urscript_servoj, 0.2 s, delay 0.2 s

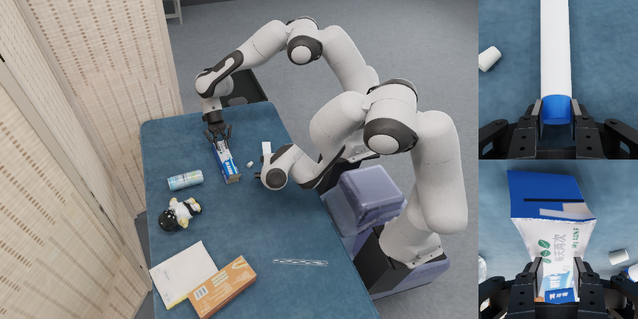R joints -23 41 1 -98 41 105 -8, 570 -325 65, -12 73 -67, -99 -14 2, 30. L joints -26 28 -12 -127 -78 148 92, 394 -149 27, -15 -62 -77, -98 21 2, 24. Camera 684 656 1116, -13 -64 -76, -98 20 0
servoj([-0.4052, 0.7186, 0.0141, -1.7089, 0.7078, 1.8295, -0.1416]) # right
rq_move(166) # right
servoj([-0.4560, 0.4950, -0.2029, -2.2244, -1.3592, 2.5896, 1.6115]) # left
rq_move(184) # left

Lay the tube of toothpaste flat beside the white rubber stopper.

servoj([-0.4049, 0.7226, 0.0131, -1.7064, 0.7077, 1.8333, -0.1412]) # right
servoj([-0.4544, 0.4986, -0.2069, -2.2193, -1.3650, 2.5958, 1.6169]) # left
rq_move(110) # left
